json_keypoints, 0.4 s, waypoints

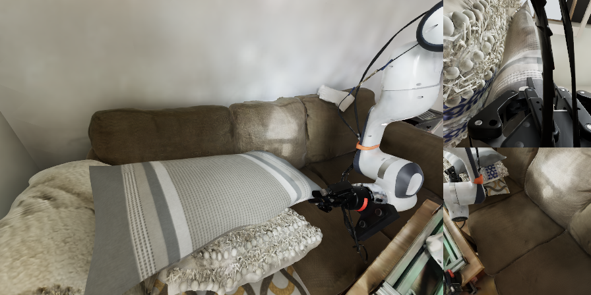R 301 234 525, 40 91 12, -13 -7 99, 23. Camera 148 672 937, 69 -45 -57, -51 -86 6
{"arm": {"points": [253.1, 125.2, 511.2, 303.6, 235.9, 504.3, 298.0, 232.9, 546.6]}}

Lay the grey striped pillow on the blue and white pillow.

{"arm": {"points": [255.0, 126.9, 505.1, 309.2, 234.3, 511.2, 306.6, 232.6, 531.3]}}
